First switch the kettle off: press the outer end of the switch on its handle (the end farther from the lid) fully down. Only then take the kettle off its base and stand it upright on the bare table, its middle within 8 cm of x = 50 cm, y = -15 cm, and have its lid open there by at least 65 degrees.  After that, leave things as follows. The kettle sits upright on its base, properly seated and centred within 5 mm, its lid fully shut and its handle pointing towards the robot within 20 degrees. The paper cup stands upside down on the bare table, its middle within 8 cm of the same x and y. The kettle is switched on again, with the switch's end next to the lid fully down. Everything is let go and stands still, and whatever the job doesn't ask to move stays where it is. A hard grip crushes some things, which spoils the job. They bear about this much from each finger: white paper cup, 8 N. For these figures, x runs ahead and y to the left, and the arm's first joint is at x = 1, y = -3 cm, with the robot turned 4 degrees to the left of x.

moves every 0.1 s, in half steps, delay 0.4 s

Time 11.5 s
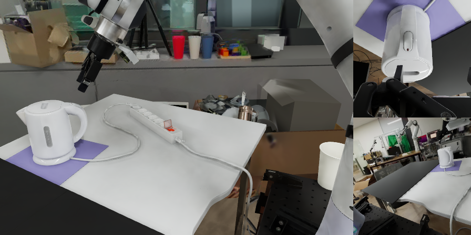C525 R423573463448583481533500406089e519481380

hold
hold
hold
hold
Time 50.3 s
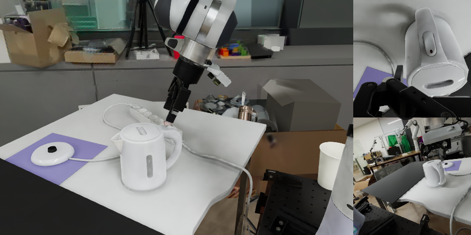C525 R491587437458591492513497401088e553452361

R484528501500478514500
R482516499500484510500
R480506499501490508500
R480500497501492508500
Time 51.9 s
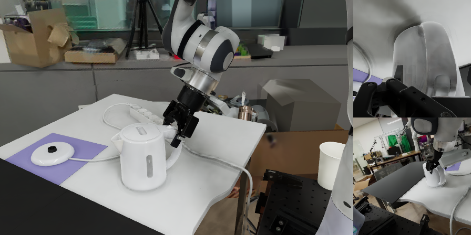C525 R490605436450584477538497408088e541462375

R501486496
R499488496
R499490494
R501494492
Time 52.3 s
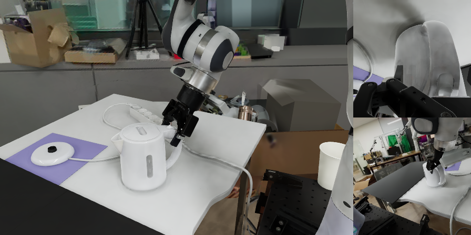C525 R489605437450583477540499408088e541462375

R504498490
R506500491
R503502494
hold
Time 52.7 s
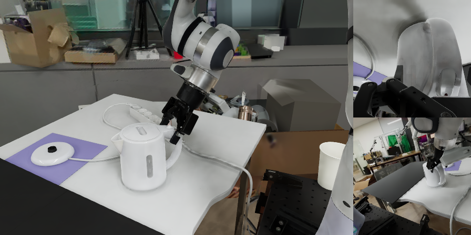C525 R489603437449583478540500408088e542461374

hold
hold
hold
R500500502500500500460
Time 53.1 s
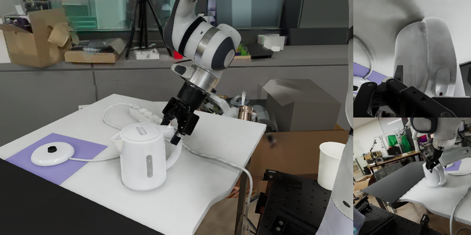C525 R489603436449583477540500408088e543461374

R500500502500498500460
R500500502500498500460
R500500502500500500460
R500500502500500500460
R500500502500500500460
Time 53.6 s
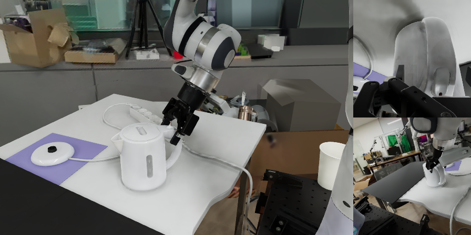C525 R489603436449583477540500408085e543461374

R500500502500500500460
R500500502500500500464
R498500500500498500473
R498502500500498500482
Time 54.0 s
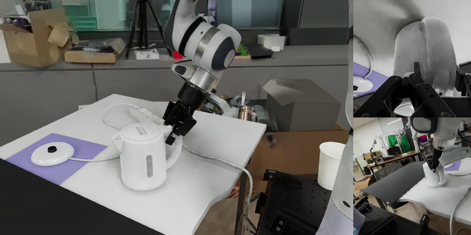C525 R490603436449583477540500408041e543461374

R498502500500498500482
R498500500500498500482
hold
hold
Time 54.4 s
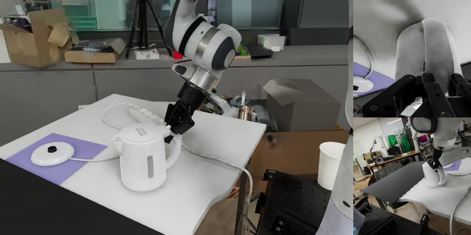C525 R490603436448583478540500408018e543461374

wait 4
R500472500
R500442500
R485414504498506500490
R468390507498516502490
R439402510498526502490
R421424511500532502490
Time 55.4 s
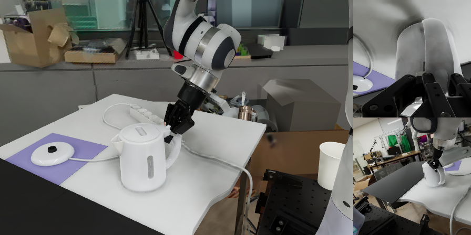C525 R490603436449583477541500409018e543460373

R416452514500534502490
R409474519500540500490
R404484524500542502490
R407488531500542502490
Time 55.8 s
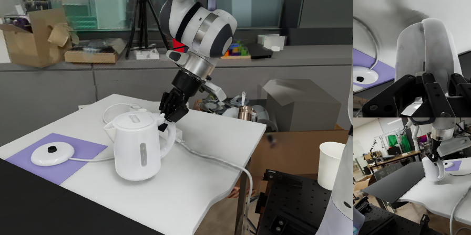C525 R484592437448583479536500407018e545457369

R404492536500544502490
R402494540502544500490
R404494540502544500490
R400494539502544502490
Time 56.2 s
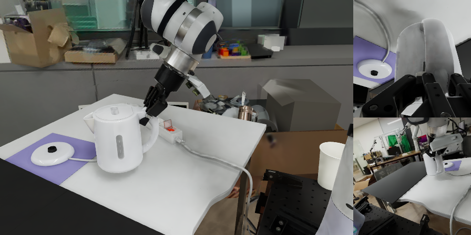C525 R472589438446583487522499402018e543457366

R397494541502544502490
R401494542502542502490
R401494544502544502490
R399492545502546502490
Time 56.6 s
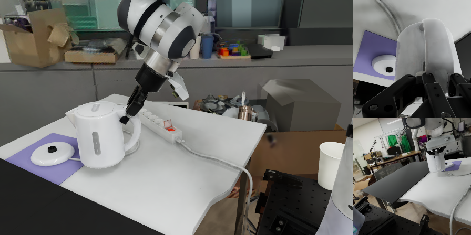C525 R460589440445583496507499400018e538459366

R401492546502544502490
R399492545504544503490
R399492545504544503490
R402494548506542501490
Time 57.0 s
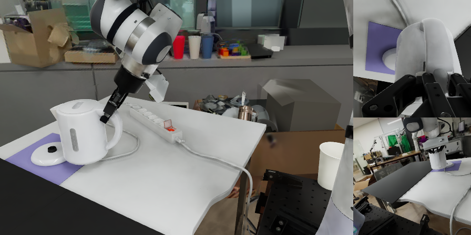C525 R445589442445583506488499401018e530463365

R406494551506538501490
R414496552506534501490
R426496552508532501490
R438494550508528501490
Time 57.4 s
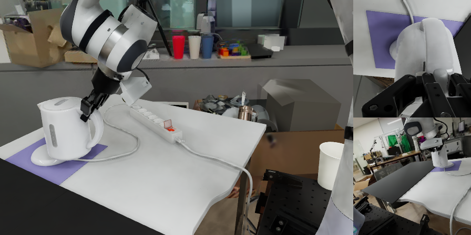C525 R430589444447583515470498405018e522469364

R449494550508520501490
R457492547508516503490
R464492544508512503490
R470492542508510503490
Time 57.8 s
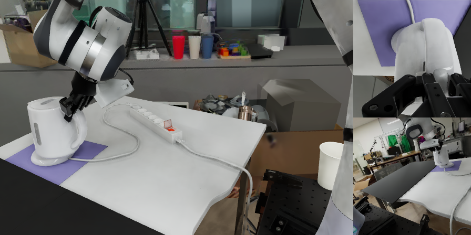C525 R419590447450584521457497410018e514476362

R473490538508508503490
R471490536506508503490
R472490534506508503490
R474490530506506503490
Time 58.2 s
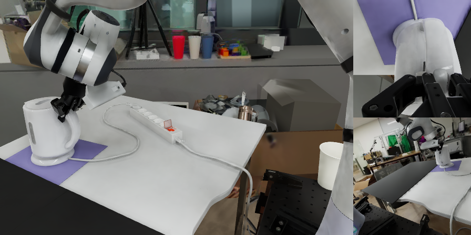C525 R414592449451584524453498412018e510480362

R481488527504506503490
R486486524504506503490
R488484522504506503490
R490484521504506503490
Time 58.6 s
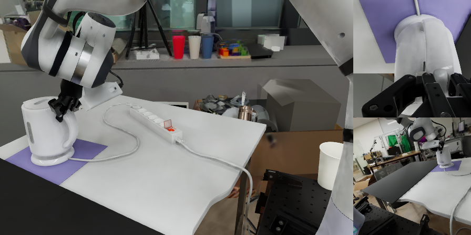C525 R411593452451583525452499412018e508483362

R491484519504506503490
R493486517504504503490
R496492511
R499496508
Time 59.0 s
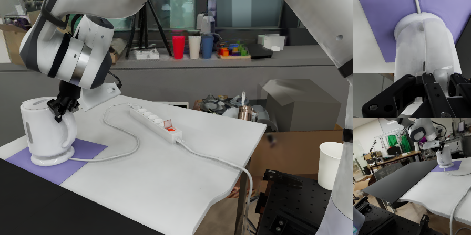C525 R410593452451583526452499412018e507484363

R499500504
hold
hold
hold
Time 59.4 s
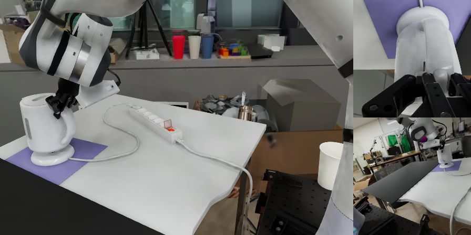C525 R409591454451583527451499413018e507485363

hold
hold
hold
hold
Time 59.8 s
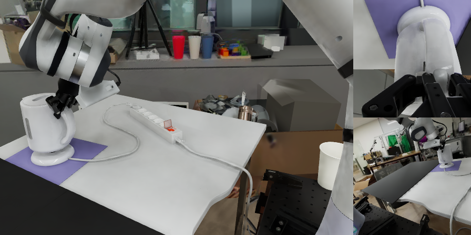C525 R409591455451582528450499413018e507485363

hold
R503510496
R505518495
R505518495
R505522497
R506522499
R506520501
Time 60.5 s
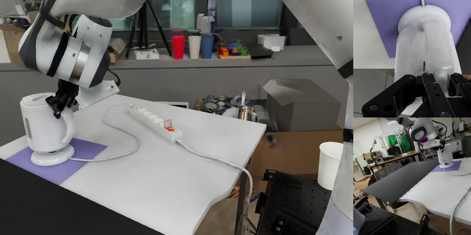C525 R409591455451582528450500413018e506485363

R504520503
R504520503
R501520504
R499516504
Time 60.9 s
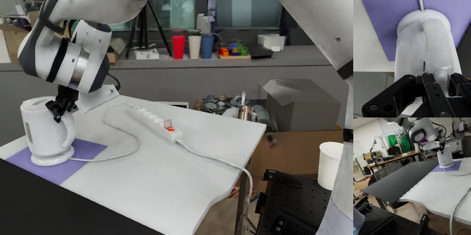C525 R409594454451583529450501414018e506486363

R499510504
R499506504
R502506502
R502506502
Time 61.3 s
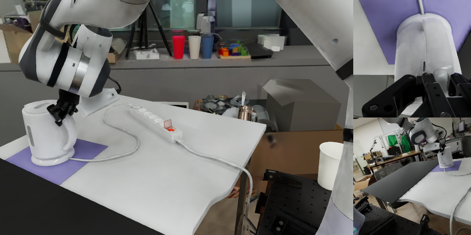C525 R410597454452583529449501414018e505487364

R502506502
R500506502
R500504502
hold
hold
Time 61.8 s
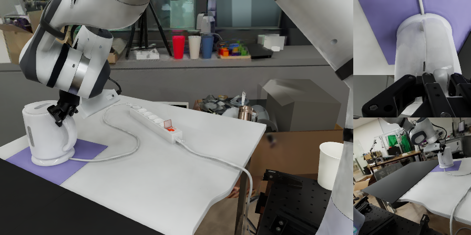C525 R410598454451583529449500414018e505488364

hold
hold
hold
hold
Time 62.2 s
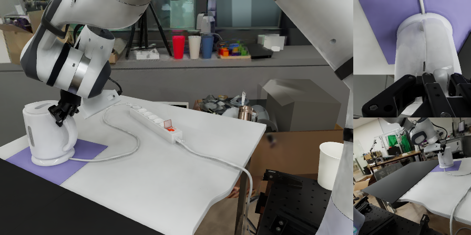C525 R410598454450582528450500413018e506488365

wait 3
R500502498500500498540
R500502498500500498540
R502502498500500498540
R505502497498500498540
R516484491499500496540
R525462484499500496540
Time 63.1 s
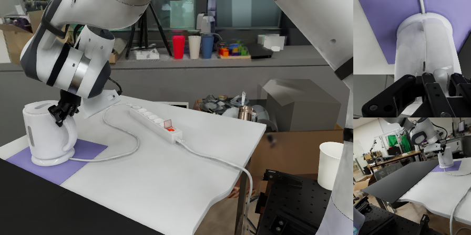C525 R409598455450582528450500413023e506488365

R533442475496500497533
R541426464494500497524
R538424446492498497515
R531428428492498497505
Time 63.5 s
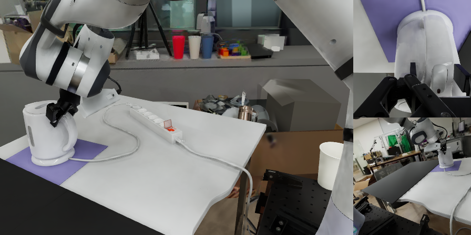C525 R409596455450582529450501413060e506488365

R525450427491500494500
R522470433491500494500
R524486445491500494500
R526494458493500495500
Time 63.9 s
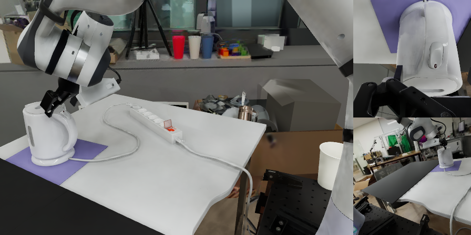C525 R409587454450581531451502413089e508483361

R525494464493500495500
R522490467493502495500
R520488465493502495500
R522490467492500497500
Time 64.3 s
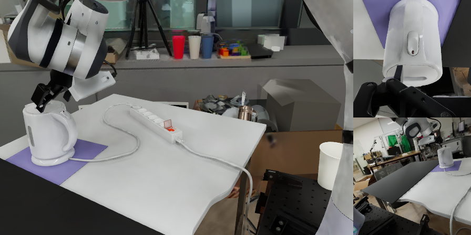C525 R408581447449581530451501413089e510478357

R523494472492500497500
R526496476492500497500
R526496480492500497500
R526496480492500497500
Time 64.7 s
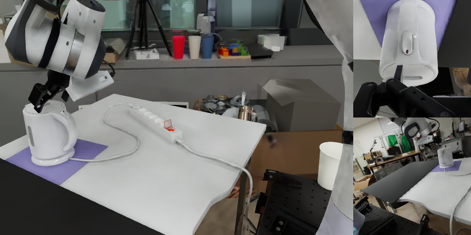C525 R407581445450581530451502413089e510477355

R526496480492500497500
R523496482494500497500
R517496485
R510498490
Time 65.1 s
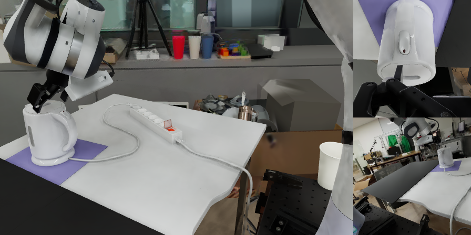C525 R407580444450581530451501413089e510477355

R503502494
hold
R497504504
R495502503
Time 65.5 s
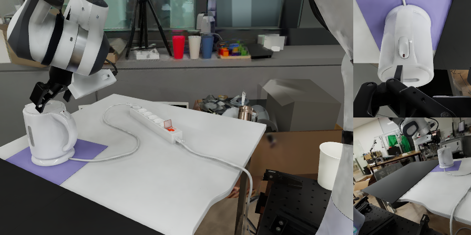C525 R410580442451583528451500413089e512474354

R495502505
R495502505
R495502505
R495502505
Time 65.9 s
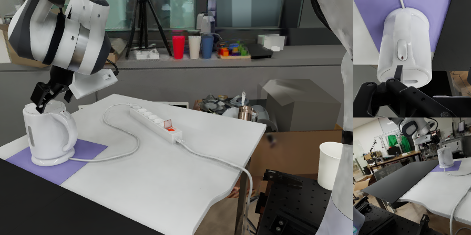C525 R411580441451583527451499413089e513474354

R495502505
R495502505
R489518506
R483532507502498500500
R478540508502496500500
R480534511
R478528519
R478520521
R476516520
R479510517
R479512517
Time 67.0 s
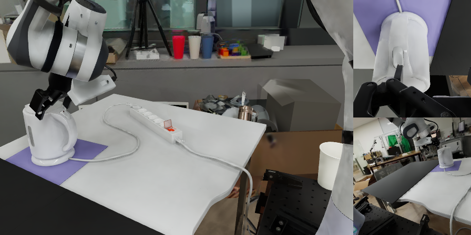C525 R410585440452584526452499412089e511476355

R479512515
R479514517
R481514517
R483512515
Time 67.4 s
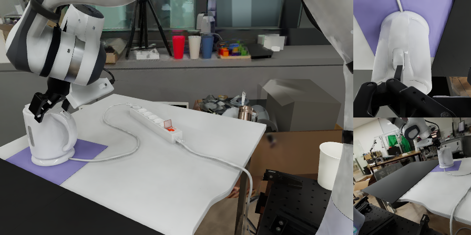C525 R408587442452584526452500412089e509479356

R486508512
R488504510
R488502508
R490500508
